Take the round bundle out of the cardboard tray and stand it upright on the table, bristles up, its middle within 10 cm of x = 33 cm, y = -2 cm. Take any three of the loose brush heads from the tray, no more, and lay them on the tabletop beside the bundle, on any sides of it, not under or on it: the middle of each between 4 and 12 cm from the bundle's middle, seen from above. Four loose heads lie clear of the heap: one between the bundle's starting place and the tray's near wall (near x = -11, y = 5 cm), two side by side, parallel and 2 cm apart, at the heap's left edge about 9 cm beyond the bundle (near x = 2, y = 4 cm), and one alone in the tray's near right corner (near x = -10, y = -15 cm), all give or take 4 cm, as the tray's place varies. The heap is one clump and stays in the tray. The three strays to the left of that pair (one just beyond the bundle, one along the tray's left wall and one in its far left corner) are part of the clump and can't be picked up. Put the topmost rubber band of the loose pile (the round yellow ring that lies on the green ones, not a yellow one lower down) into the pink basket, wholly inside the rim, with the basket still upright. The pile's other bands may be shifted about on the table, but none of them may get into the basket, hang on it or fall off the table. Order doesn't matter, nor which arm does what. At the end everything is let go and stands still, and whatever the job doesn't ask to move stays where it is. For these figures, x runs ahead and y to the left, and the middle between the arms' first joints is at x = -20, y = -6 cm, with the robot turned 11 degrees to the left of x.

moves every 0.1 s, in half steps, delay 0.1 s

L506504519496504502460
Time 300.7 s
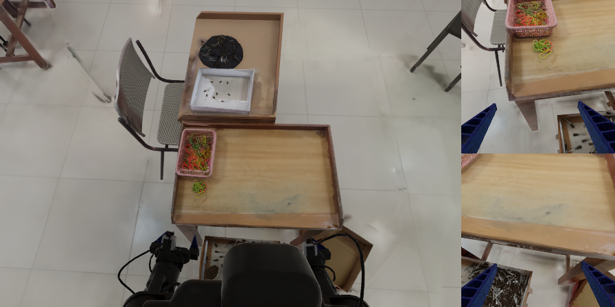C565 R561782293487559580599500516104e579716176 L453778300513554583599499486103e438721180

L510510539492508505460
L515508561490510505460
L515512567488512505471
L515506567491512507484e458556593
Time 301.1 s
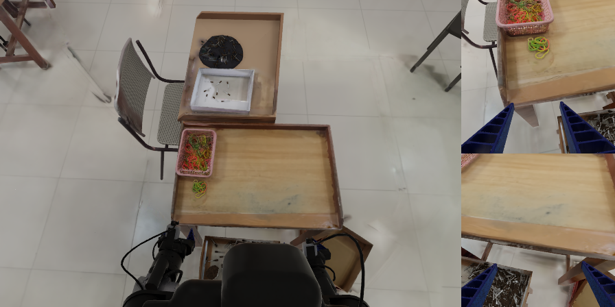C565 R561782293487559580599500516104e579716176 L456781309517561577598500479048e434731192

L515510567489510507494e459548601
L520512570489512507500
L519510568490512505500
L517512567489512507500
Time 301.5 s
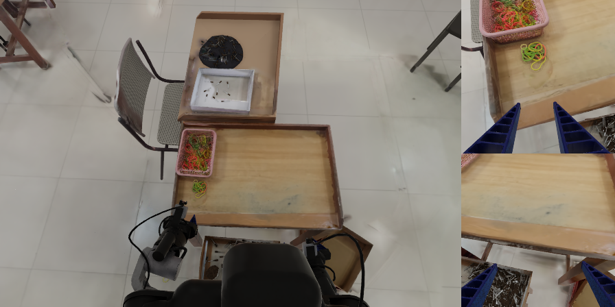C565 R561782293487559580599500516104e579716176 L459784321519568571596502472043e428739210

L516512571487514507500
L517510569489514507500
L513512569489510507500
L517518569489510507500
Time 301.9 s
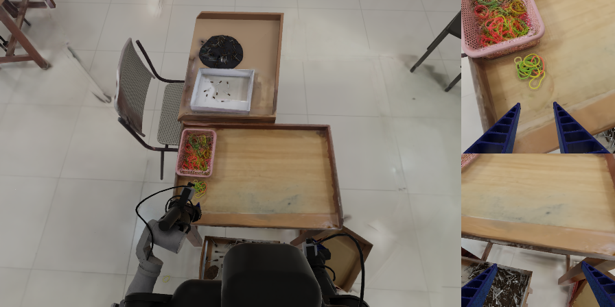C565 R561782293487559580599500516104e579716176 L463787334522575562593504463043e426743232

L515516567489512507500
L514522555488512505500
L509526547488510505500
L508526537490508505500
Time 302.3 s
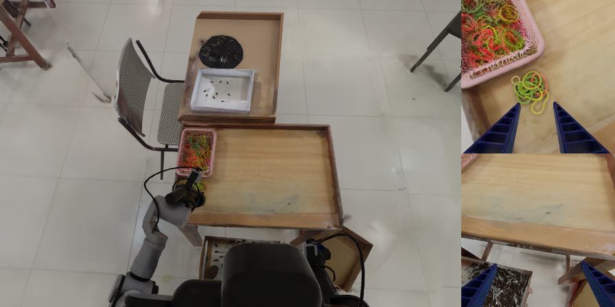C565 R561782293487559580599500516104e579716176 L466791347523581554589504455043e427741250

L507518531492506505500
L509514525494506503500
L505508513
L503510508496502502500
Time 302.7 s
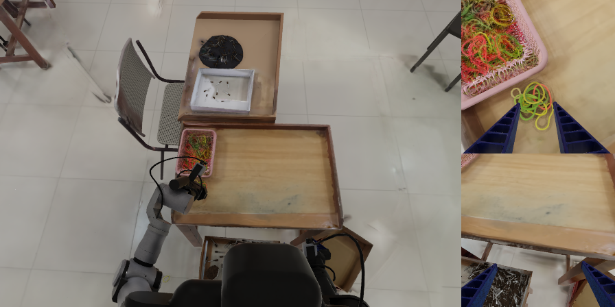C565 R561782293487559580599500516104e579716176 L467794352523584549587504451043e430739259

L503512508
L505510510498504502500
L503510508
L505508510496502500500
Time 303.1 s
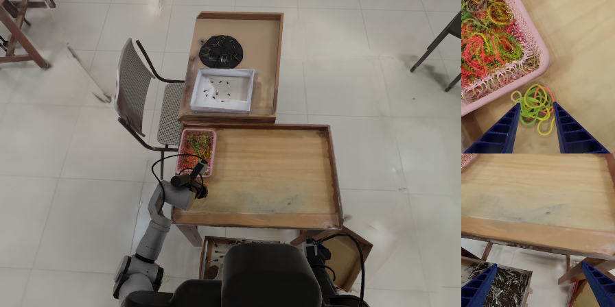C565 R561782293487559580599500516104e579716176 L467797354523585547586505449043e431738262

L505508508
L505506508498502502500
L502506504
L502502504
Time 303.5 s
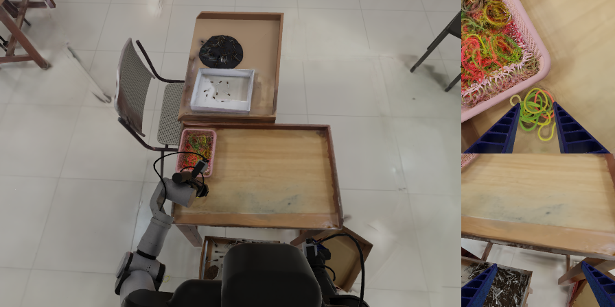C565 R561782293487559580599500516104e579716176 L468798355523586545586504449043e432737264

hold
hold
hold
L498508502
L496518504
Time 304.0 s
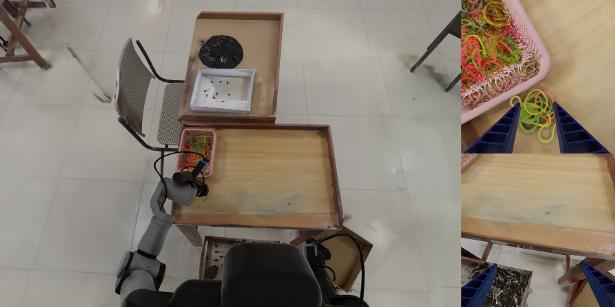C565 R561782293487559580599500516104e579716176 L468799356523586545586505448043e432737265

L496524500
L500522498
L500514498498502498495
L500506498498502500495
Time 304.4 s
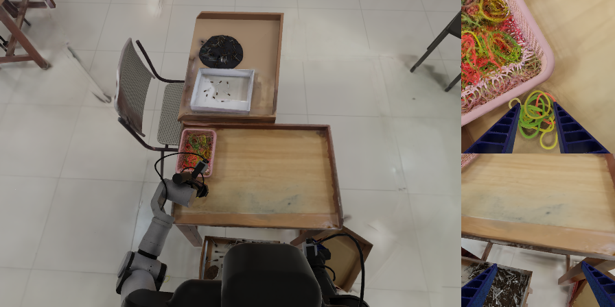C565 R561782293487559580599500516104e579716176 L468803356523587544585504447041e433737265

L496498502500498500495
L498498500500498500495
L500500500500500500495
L500502500500500500495
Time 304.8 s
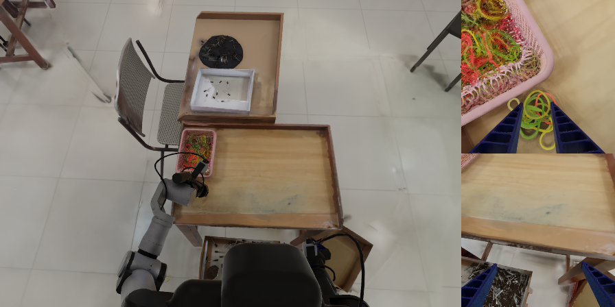C565 R561782293487559580599500516104e579716176 L468803356523587545585504448035e433737265

L500500500500500500495
L500500500500500500495
L500500500500500500495
L500500500500500500495
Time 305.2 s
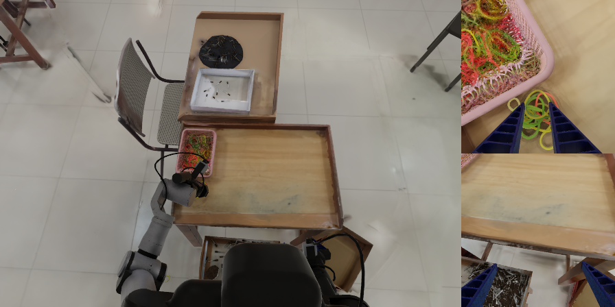C565 R561782293487559580599500516104e579716176 L468803356523587544585504448032e433737265

L500500500500500500508
L500494500
L500486500
L498468496
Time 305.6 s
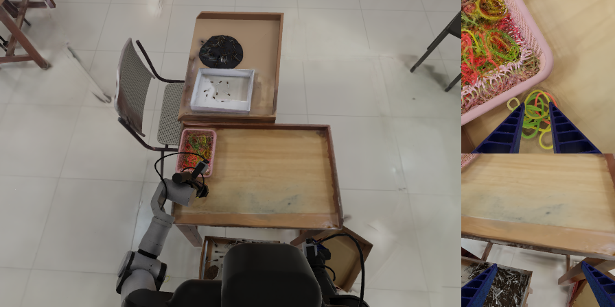C565 R561782293487559580599500516104e579716176 L468802356523587544585504448032e432737265

L497452492
L500468496
L500490502
hold
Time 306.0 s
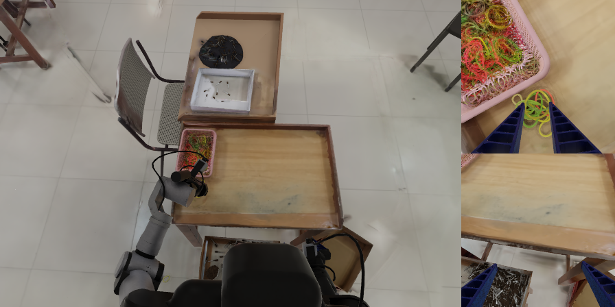C565 R561782293487559580599500516104e579716176 L468796355523586545585504448032e431737265

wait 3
L498476502500498502500
L498452504501498506500
L490442541501498512500
L483448570500496514500
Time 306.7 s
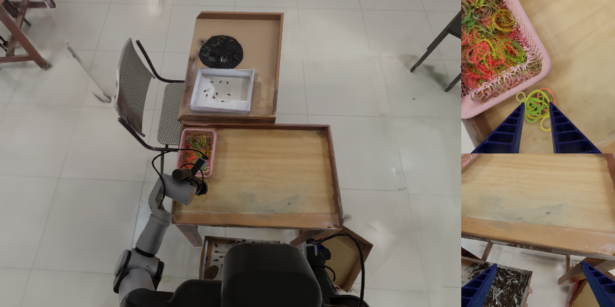C565 R561782293487559580599500516104e579716176 L467790356520588544586507449032e431735267

L480472579499496512500
L482498572499498510500
L485510562499498508500
L487522552499498508500
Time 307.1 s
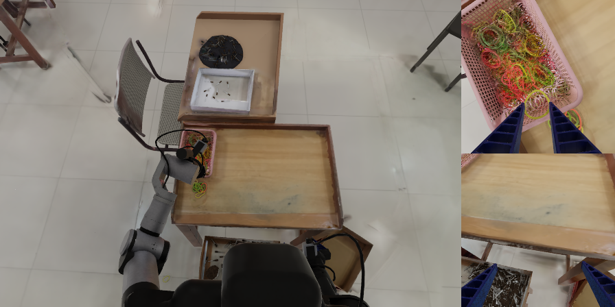C565 R561782293487559580599500516104e579716176 L463786372512589545586513451032e436727280

L490532537499498508500
L493534527499498506500
L492526523498498504500
L494520517498498504500
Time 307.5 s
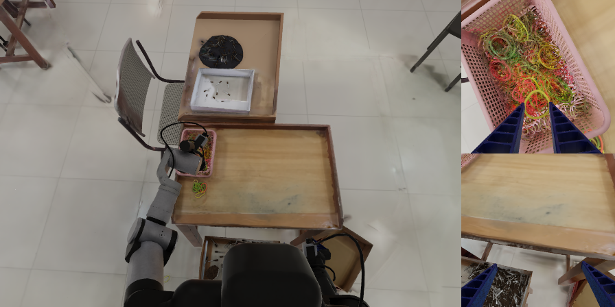C565 R561782293487559580599500516104e579716176 L461791380507589545586517452032e442721287

L497518510
L501518506498500504500
L498516502
L500512502
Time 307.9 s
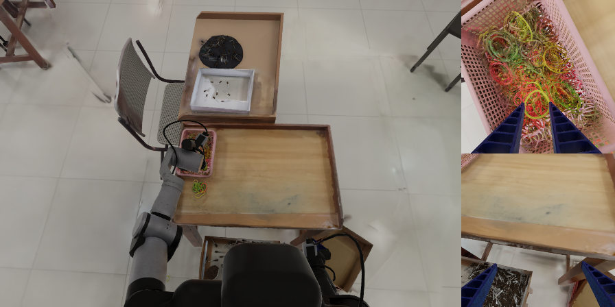C565 R561782293487559580599500516104e579716176 L460795382504590544586519453032e446718290

L498512502
L502512504
L502512502500500502500
L502508500
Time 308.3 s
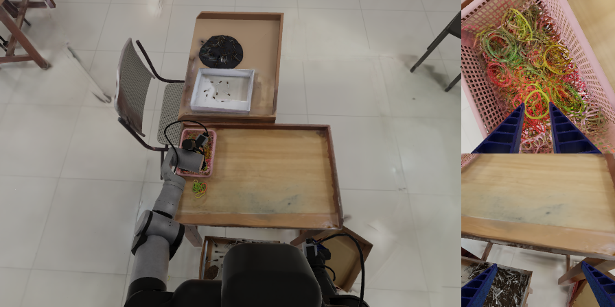C565 R561782293487559580599500516104e579716176 L460797382504590544586520453032e448717291

L502504500500500502514
L500500502500500500513
L502500502500502500508
hold
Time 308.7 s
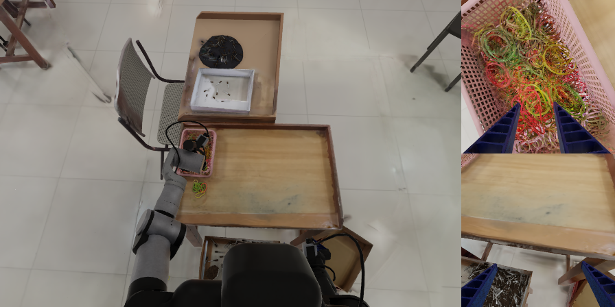C565 R561782293487559580599500516104e579716176 L460798383503590544586520453044e449717291

hold
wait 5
L501474490498506500500
L500448482498514498500
L503436453498524498531
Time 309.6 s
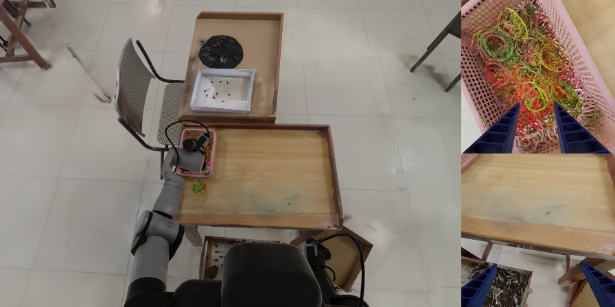C565 R561782293487559580599500516104e579716176 L460793380506590542583519448044e444719288

L512438422496530498531
L516468420496526498519
L515492430498520498500
L512504428496518500500
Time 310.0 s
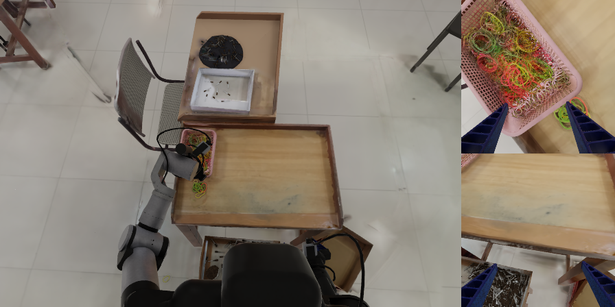C565 R561782293487559580599500516104e579716176 L463786367513592538573517434074e434725281

L507502451498512500500
L509502453498512500500
L509504439498514500500
L512506428498516500500
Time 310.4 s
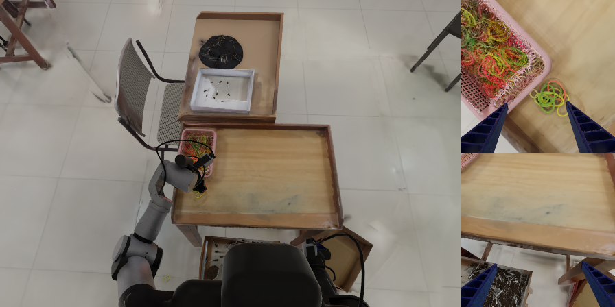C565 R561782293487559580599500516104e579716176 L466786353518592534565515426074e429730273

L507504449498512500500
L507504451498512498500
L509504439496514498500
L510506426496516500500
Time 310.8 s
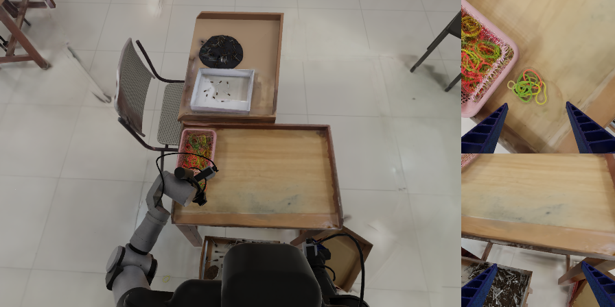C565 R561782293487559580599500516104e579716176 L468787343521593531559513420074e425733267

L509502451498512500500
L509504451498512500500
L509504439498516500500e471498471
L512508424496518500500e466496465
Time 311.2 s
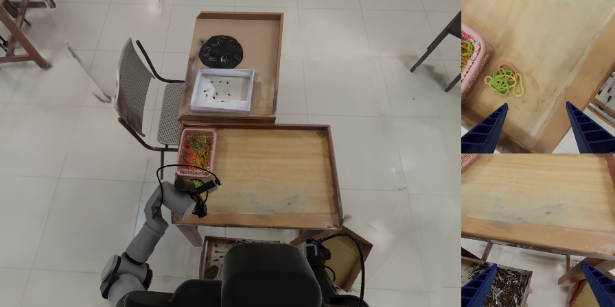C565 R561782293487559580599500516104e579716176 L470788331525593527550512414074e422735260

L507504451498510500500
L509506451496510500500
L509508439496514500500
L512512426496518498500
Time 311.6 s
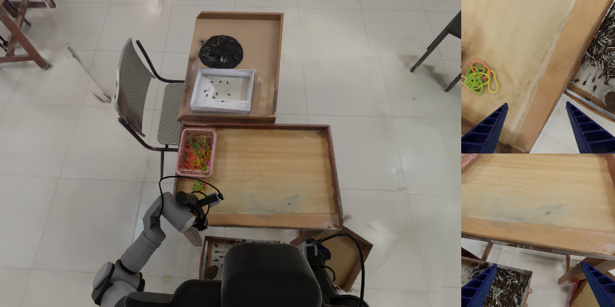C565 R561782293487559580599500516104e579716176 L473789320527594523542510410074e417735255

L507508451498512498500
L505512453498512500500e478492478
L508518441498516500500e477490472
L508526427496518500500
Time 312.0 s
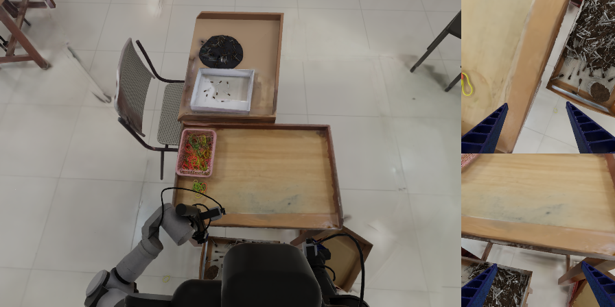C565 R561782293487559580599500516104e579716176 L475792306530594517530508405074e414734248

L505516451496512500500
L503522455496512500500
L504532445498516500500
L505538431496518498500
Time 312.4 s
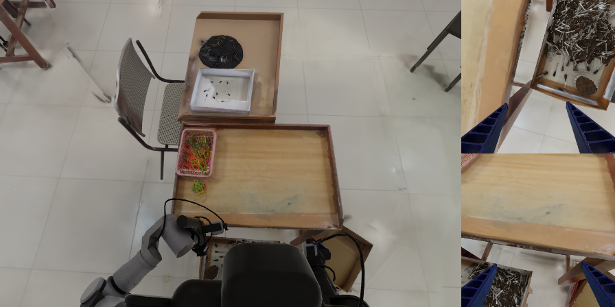C565 R561782293487559580599500516104e579716176 L476796297532594513521506403074e411734243

L503524453496512498500
L500530460496510500500
L501542452496514500500
L500550440494516501500
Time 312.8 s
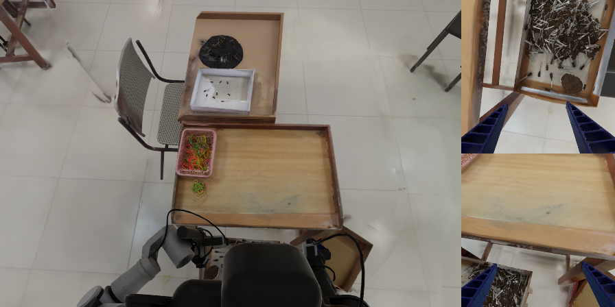C565 R561782293487559580599500516104e579716176 L478802287534594508511504401074e410733237

L498534460496512500500
L498536462496512500500
L499546458498514500500
L498556446496516500500
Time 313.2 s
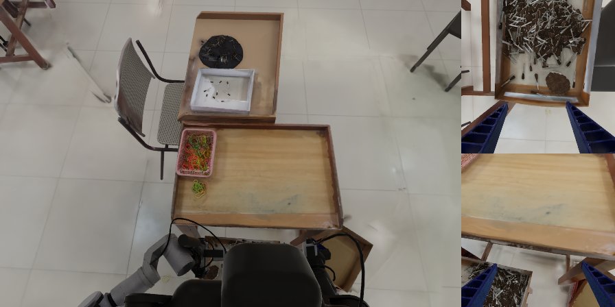C565 R561782293487559580599500516104e579716176 L478812277535594502499502400074e409733233

L498538462496510500500
L500542478496504502500
L505550487
L502550484498502500500e503504512
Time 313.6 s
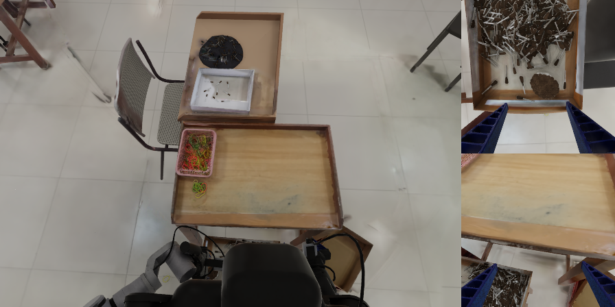C565 R561782293487559580599500516104e579716176 L479820272534594498494501400074e410734231

L500542486e498498516
L497534490500502502500
L499526494
L502520498
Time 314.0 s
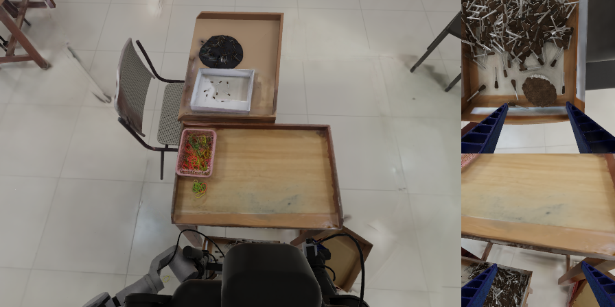C565 R561782293487559580599500516104e579716176 L479828270534594498493500400074e411735232

L500518500e498498518
L500514500e494496521
L496512500
L498512500
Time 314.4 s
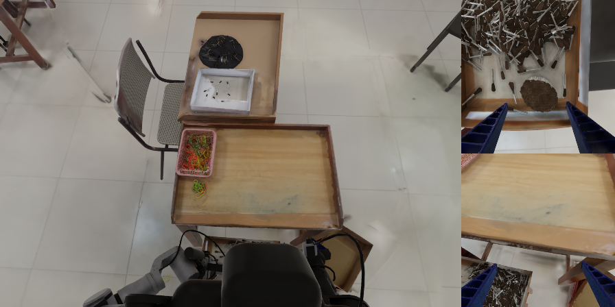C565 R561782293487559580599500516104e579716176 L480831269534594498492500400074e412735234

L500512500
L502512498
L500508500e498496514
Le494496515
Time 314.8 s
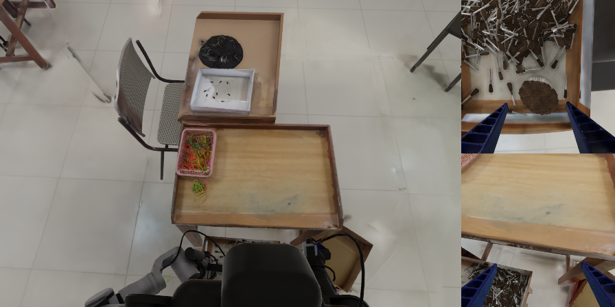C565 R561782293487559580599500516104e579716176 L480834269534594498493500400074e412735235

hold
hold
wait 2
L502524496
L505546491
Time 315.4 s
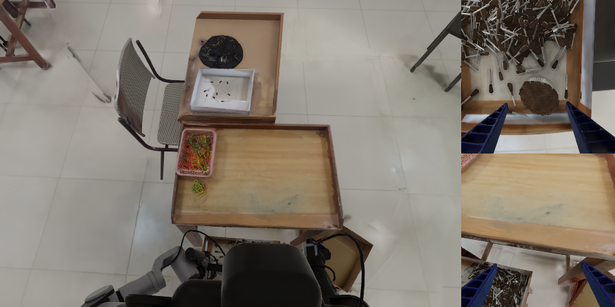C565 R561782293487559580599500516104e579716176 L480835270534594498493500400074e412735237

L505552491
L500544498
L500528500e507502523
L500512500500502500494e498498520
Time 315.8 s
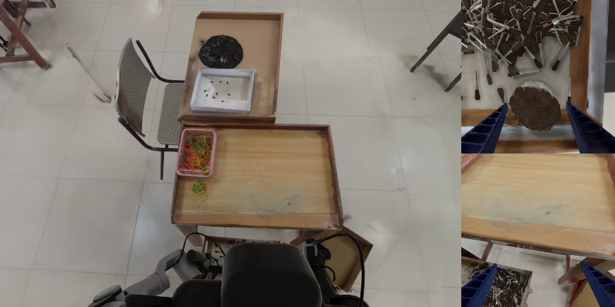C565 R561782293487559580599500516104e579716176 L481844268534594498493500400074e416738237

L498502502500502500494
L500500502500500500487
L500500502500500500487
L500500502500500500487
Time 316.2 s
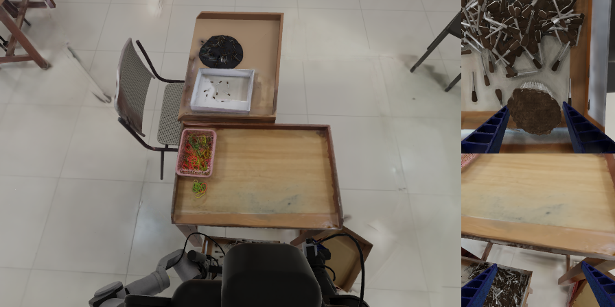C565 R561782293487559580599500516104e579716176 L480845268534594497492500400063e416738239

L500500502500500500487
L500500500500500500487
L500500500500500500487
L502500500500500500494
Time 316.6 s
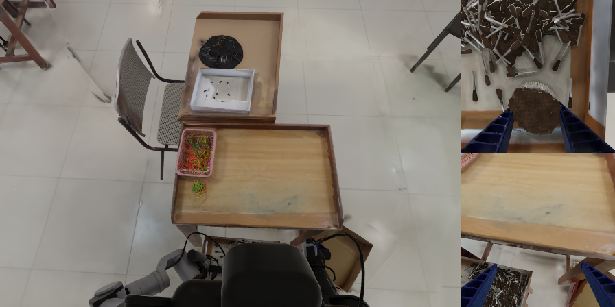C565 R561782293487559580599500516104e579716176 L480845269534594497492500400052e416738239

L500500500500500500494
L500492500500500500494
L500486500500500500504
L500468500
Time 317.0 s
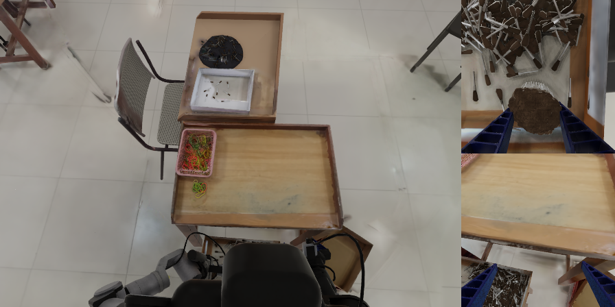C565 R561782293487559580599500516104e579716176 L480844268534594497492500400052e415737239

L500454500
L504470502
L504490502
hold
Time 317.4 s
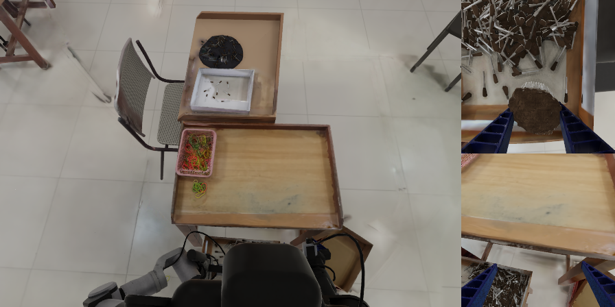C565 R561782293487559580599500516104e579716176 L480838269534594497492500400052e412735239

hold
L496472502500496500500
L494444505500492500500
L503420530502490498500
L513406549502486498500
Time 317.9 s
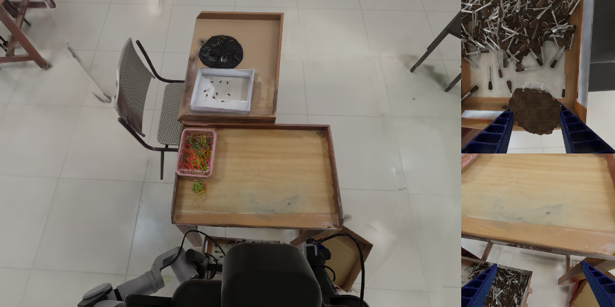C565 R561782293487559580599500516104e579716176 L479830269534594498497499400052e410733239

L522408572502486498500
L529416579502488498500
L530418587504486500500
L531418583502486500500
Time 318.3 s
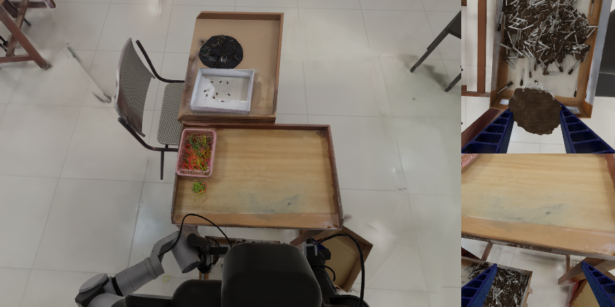C565 R561782293487559580599500516104e579716176 L483813283534594502507499400052e410732246

L533420585502486500500
L534424589502486498500
L533444579502488498500
L528462571502490500500
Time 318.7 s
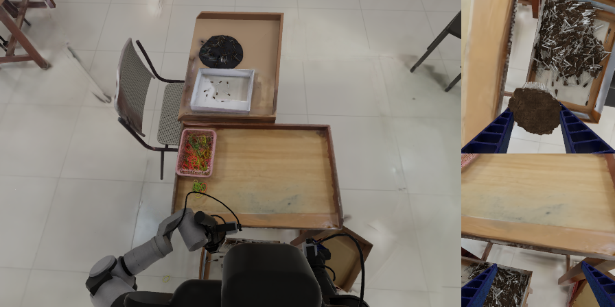C565 R561782293487559580599500516104e579716176 L490797300534594505518499402052e415731259

L529470561502490500500
L517480542502492500500e529504525
L521488542500494500500
L528492555500492500500
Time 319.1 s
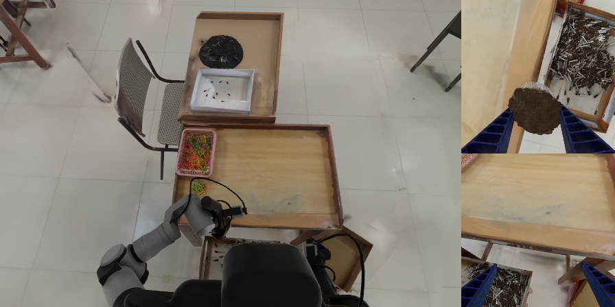C565 R561782293487559580599500516104e579716176 L494792311533594508524500403052e422731267

L533488567502490500500
L521494544500492500500
L523498544500494500500
L530502555500492500500
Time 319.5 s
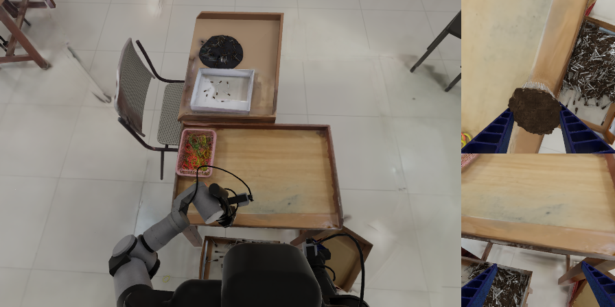C565 R561782293487559580599500516104e579716176 L500791321533594510529500404052e430730274

L535500567500490500500
L521500544500494500500
L523500544500494500500
L530502555500492500500
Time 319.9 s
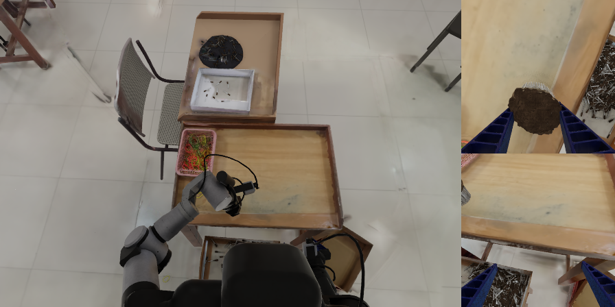C565 R561782293487559580599500516104e579716176 L505791331532594511535500406052e439728280

L537500566502490500500
L521500544500494500500
L520508538500496500500
L521518544500494500500
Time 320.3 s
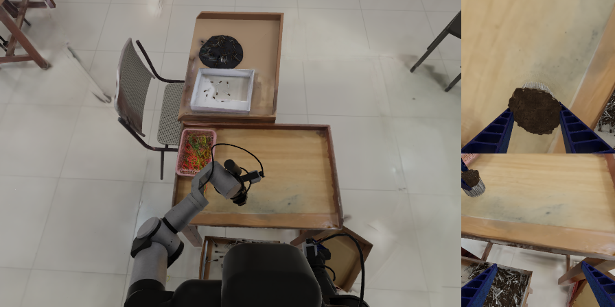C565 R561782293487559580599500516104e579716176 L512792343531594513540500408052e449724286

L523516542500494500500
L516514535500494500500
L513510527
L508514517e518478514
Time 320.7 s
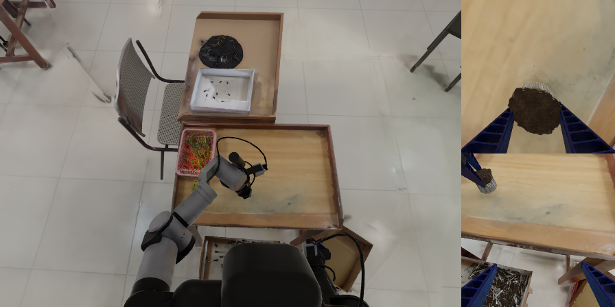C565 R561782293487559580599500516104e579716176 L515795349531594515542500409052e457720289

L505514512e511480513
L497516510
L499512508
L505510506
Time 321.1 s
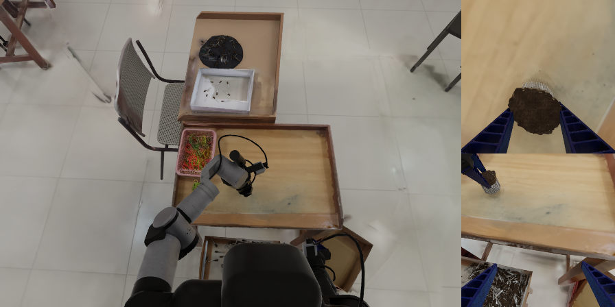C565 R561782293487559580599500516104e579716176 L516798352531594515543500410052e460717290

L505508506
L505508506
L503510506
L502504504
